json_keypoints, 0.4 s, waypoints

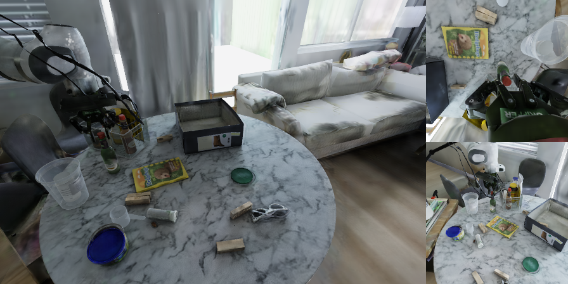R 490 132 165, 0 0 -100, -87 49 0, 42. Camera 216 -545 561, 67 48 -56, 58 -82 0
{"arm": {"points": [490.9, 132.7, 284.6, 517.5, 116.9, 164.6, 463.2, 147.5, 164.7]}}

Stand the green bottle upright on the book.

{"arm": {"points": [495.4, 134.8, 283.0, 503.9, 129.9, 163.0, 486.5, 139.7, 163.1]}}
